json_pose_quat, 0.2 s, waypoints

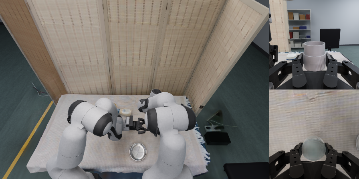R 530 -222 79, -1 3 -100, -13 -99 -3, 47. L 381 -195 155, 0 -100 0, -100 0 0, 45. Camera -125 -69 1141, 67 0 -74, 3 -100 3
{"right": {"position": [0.530, -0.222, 0.079], "rotation": [0.014, -0.998, 0.065, 0.006], "gripper": 0.047}, "left": {"position": [0.381, -0.195, 0.155], "rotation": [0.498, 0.500, -0.500, 0.503], "gripper": 0.045}}

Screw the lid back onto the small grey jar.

{"right": {"position": [0.521, -0.228, 0.161], "rotation": [0.002, -1.000, 0.021, 0.002], "gripper": 0.008}, "left": {"position": [0.381, -0.194, 0.155], "gripper": 0.005}}
